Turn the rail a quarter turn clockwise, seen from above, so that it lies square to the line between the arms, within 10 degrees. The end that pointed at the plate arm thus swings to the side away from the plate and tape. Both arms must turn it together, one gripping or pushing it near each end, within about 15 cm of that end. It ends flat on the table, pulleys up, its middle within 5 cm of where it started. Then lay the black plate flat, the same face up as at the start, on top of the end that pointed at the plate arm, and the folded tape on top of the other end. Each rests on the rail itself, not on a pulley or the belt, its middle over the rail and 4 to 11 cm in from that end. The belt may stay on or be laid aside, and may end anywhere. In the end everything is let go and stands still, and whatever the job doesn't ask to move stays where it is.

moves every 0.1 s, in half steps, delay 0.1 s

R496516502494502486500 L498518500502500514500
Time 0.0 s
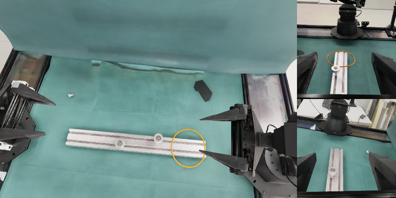C566 R532607273401505511509481598064 L448602282599502490490497401065

R492532506487504472500 L496534498505502530500
R488538506483504464492 L494542498507502540492
R486530508481506464492 L494538498507502540492
R486530508481508464491 L496534498509502540491
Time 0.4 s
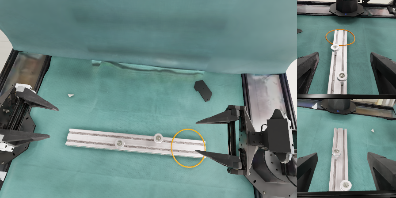C566 R531615274404524511508487599059 L447610281597522490490497401060

R488530508483508464495 L496536498509502540494
R488528510485508464493 L496538496507504542492
R486526512485510464495 L496538494507504542495
R484530514485508466492 L496540494509500538492
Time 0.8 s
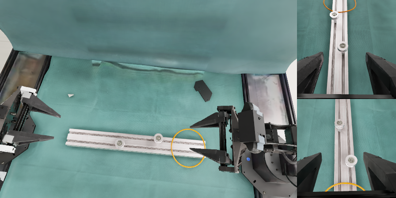C566 R530624275414549511511497599050 L445619281588547490489499401049

R484534516485504470494 L496542492511496534494
R482542522481500470489 L494552490517494532489
R479552526477496470491 L494560488523494532491
R484532520482498482495 L500538492518496520495
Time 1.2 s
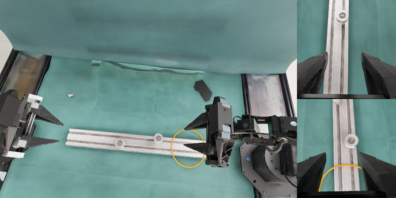C566 R528634278428569506512503599038 L443630279573568496492503400038

R482532522478500484491 L500538492520498518491
R478542524476496480492 L498548494522494522492
R482530522482500486495 L498534492518498518500
R482530524480500484491 L498538488520498518492
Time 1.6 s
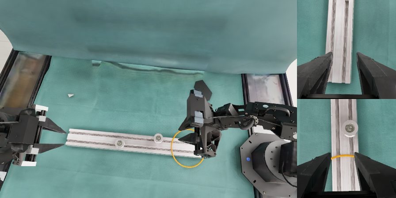C566 R526644282439579495512514598028 L441641278562579506494513401028

R478540524476496480492 L498548490524494522492
R484528522482498486500 L500536490518498516495
R482530524480500486491 L500538490520500518491
R478536524478498484491 L500544492522498520492
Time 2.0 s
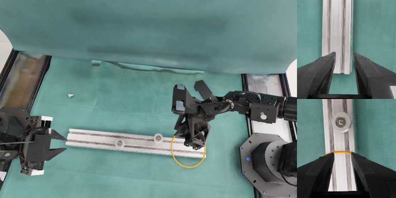C566 R524652285450585484513526596018 L440650276550585517493524403018

R482528522482498486495 L500536490518498516500
R484522520484500490495 L500530490516500512495
R484518516486500490495 L502528492516500512495
R484516518486500492500 L502526492516500510500
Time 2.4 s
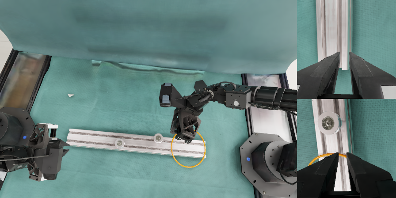C566 R523660288460588473517536592006 L439658275539588527491533406008

R484510516488500494500 L502520492514500508500
R486504514492500496500 L502514494510500506500
R486498510494500498496 L504510496508500504495
R488496510494500500500 L506506496506498502495
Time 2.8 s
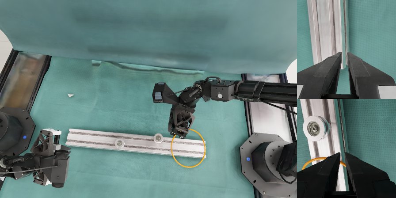C566 R521665290466588467519541589002 L438663274533588534487540409003

R490498510494500500500 L504506496506500502500
R488496512494500500500 L504506494506500502500
R488496510496500500500 L504508494506500504500
R488490508 L506502496
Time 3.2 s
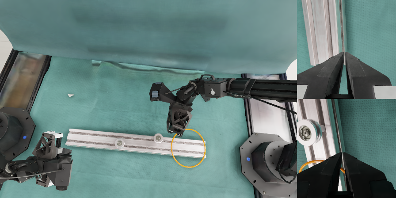C566 R521668291469587462521545587000 L437666274530588537486543411000

R490486506 L506496498
R490482504 L506492498
R492482506 L506492498
R492482504 L506492498
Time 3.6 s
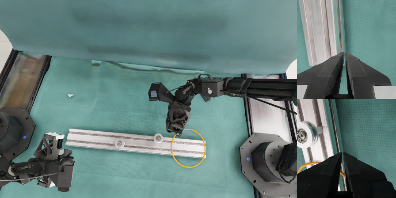C566 R521669292470587462522545586000 L437667273528588538485543411000

R492482504 L506492498
R492482504 L504494500
R492484502 L504494498
R496488502 L502496500
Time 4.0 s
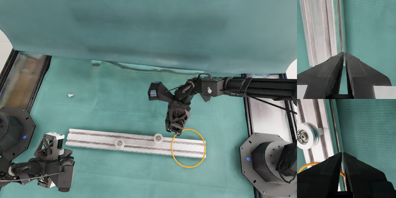C566 R520668292469587462521545586000 L438666273529588539486544411000

R498492502 L502496498
R498494500
hold
hold
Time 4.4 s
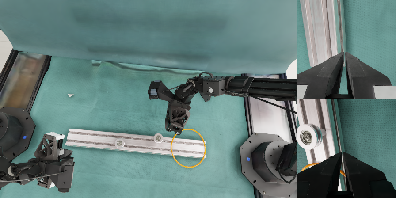C566 R520667292468587462521545587000 L438666273529588539486544411000

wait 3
R508516496498498498500 L508516502502498500500
R514530490 L516530504
R514548486498496498500 L512544510502494500500
R514562480 L506552518500492502500
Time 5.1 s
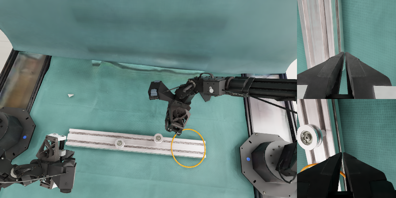C566 R519668292467587463519545587000 L440668273530587539487544411000

R512556476496496494500 L502542524500492502500
R511542474496494494500 L495532528502492504500
R509528470496492496500 L491520530504492506500
R511522470498494496500 L489514530504492506500
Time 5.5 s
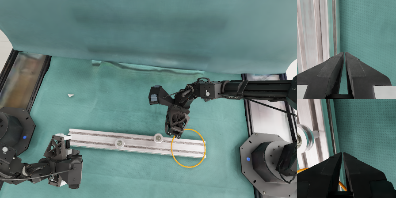C566 R520673291467587462518545588000 L442673275530587539491543410000

R513522470498494494500 L487512532502490504500
R515520472498494494500 L485512534502490504500
R515516470500492496500 L487510542500486502500
R517516466502492498500 L487508550498484502500
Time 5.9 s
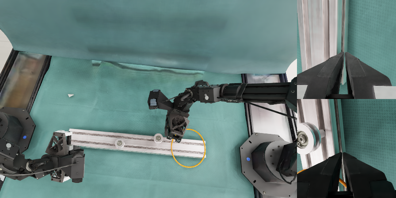C566 R520674288469587462516544588000 L442674278528587540495543410000

R515512458504490500500 L489506562496478500500
R513510448504488500500 L491506572496474498500
R511510440504484500500 L494506582496470498500
R511510438506482502500 L496506584496470498500
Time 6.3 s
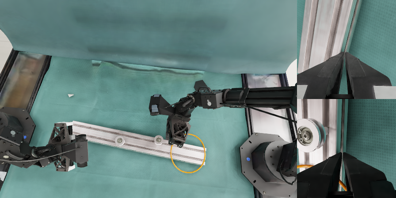C566 R520675284468588464512541590000 L442674286525588540507540409000

R507510438508482502500 L502506588494468496500
R505512436508482502500 L508506590494468494500
R501512434508482502500 L514506590494470494500
R499510436508484504500 L522504586494474494500
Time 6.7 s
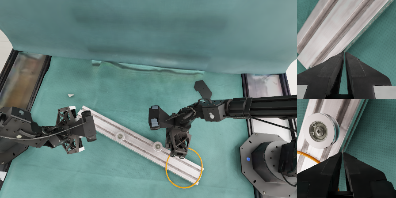C566 R519675276468589466503536593000 L445674300522589541525535410000

R495510438508484504500 L532506581494478494500
R493510440506484504500 L538506579494480494500
R489512444506486504500 L547506575494484492500
R487512448508486504500 L551506571494488492500
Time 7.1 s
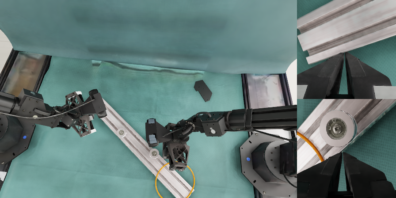C566 R516674267467589468494532595000 L451674313521589540539530413000

R483512450508488504500 L557504565496492492500
R479512452508490504500 L561504561496492490500
R471512457508492504500 L565504555494496490500
R467514461508492504500 L569504551494498490500
